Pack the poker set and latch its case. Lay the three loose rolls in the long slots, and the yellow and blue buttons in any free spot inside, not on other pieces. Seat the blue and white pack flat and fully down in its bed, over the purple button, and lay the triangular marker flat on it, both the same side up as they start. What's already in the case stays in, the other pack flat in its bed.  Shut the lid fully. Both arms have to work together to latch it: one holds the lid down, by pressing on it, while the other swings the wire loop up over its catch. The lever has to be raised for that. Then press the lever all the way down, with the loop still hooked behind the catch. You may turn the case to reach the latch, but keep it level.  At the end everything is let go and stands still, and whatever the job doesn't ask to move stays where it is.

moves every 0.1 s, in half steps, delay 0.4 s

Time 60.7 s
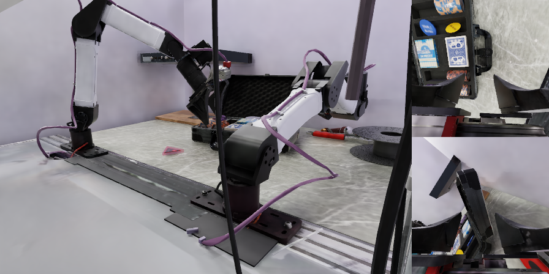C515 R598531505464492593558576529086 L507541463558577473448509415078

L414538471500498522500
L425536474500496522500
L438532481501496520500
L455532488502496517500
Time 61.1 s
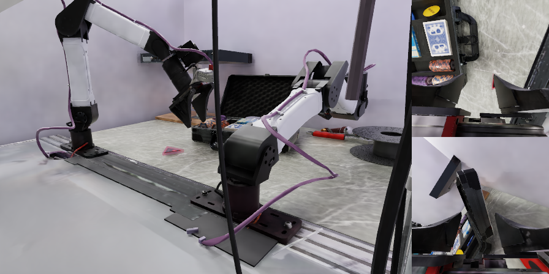C515 R598531505464492593558576529086 L495542458553580472446506416078

L460532489501496515500
L466530491501496515500
L466530491501496515500
L469528492500496513500
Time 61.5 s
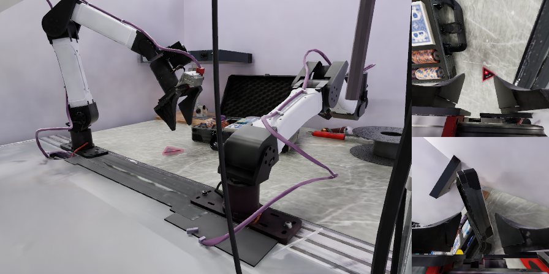C515 R598531505464492593558576529086 L485544454548583472445503416078

L470528491500496513500
L471528493500498513500
L473528492502498512500
L474528493502498512500
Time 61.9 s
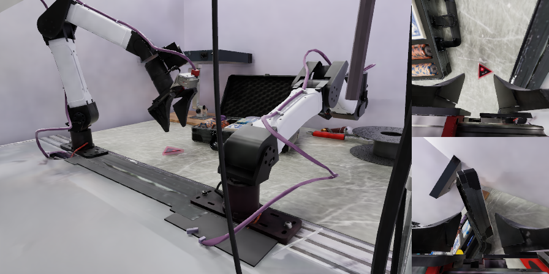C515 R598531505464492593558576529086 L480545452546584472446502416078

L479528495502498512500
L486526499502496512500
L491526500501496511500
L491524500501498511500
